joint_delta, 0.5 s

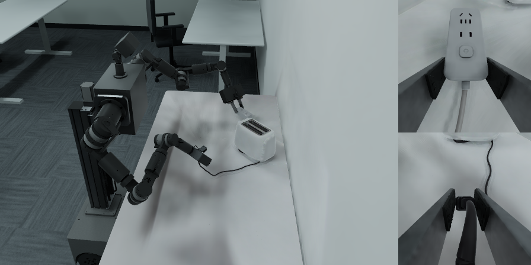R joints 141 -72 22 108 35 -70 -149, 433 -112 95, 46 49 -74, 73 -69 0, 25. L joints -130 -63 99 -58 -59 74 56, 596 485 53, 44 -47 -77, -73 -68 0, 49. Camera 543 -1561 1262, -8 82 -56, 99 10 0

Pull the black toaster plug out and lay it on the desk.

R500500500500500500500475 L510491500530499474526489
